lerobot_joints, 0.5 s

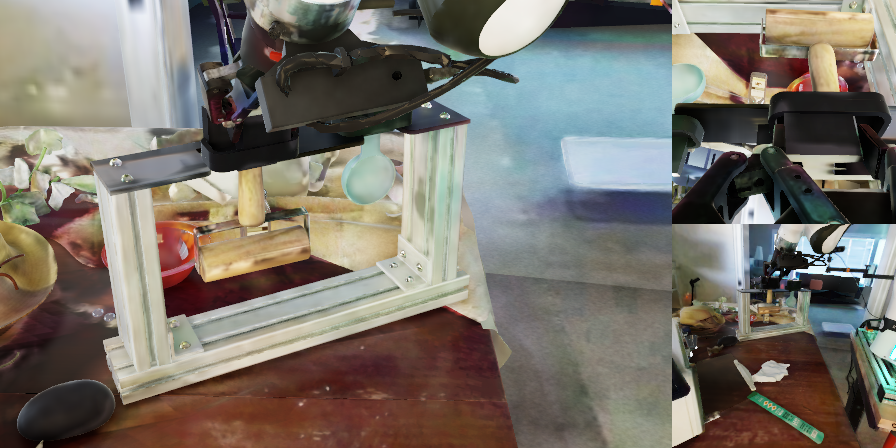R joints 0 -7 -12 -143 -63 155 88, 532 -135 328, 39 -44 -81, 73 68 -2, 55. Camera 252 527 610, 26 -84 -48, -95 -30 0
{"j1.pos": 0.0, "j2.pos": -6.7, "j3.pos": -11.8, "j4.pos": -143.2, "j5.pos": -62.8, "j6.pos": 155.2, "j7.pos": 88.3, "grip.pos": 63}

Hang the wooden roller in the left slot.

{"j1.pos": 0.0, "j2.pos": 0.5, "j3.pos": -14.9, "j4.pos": -135.7, "j5.pos": -48.1, "j6.pos": 157.4, "j7.pos": 72.1, "grip.pos": 17}
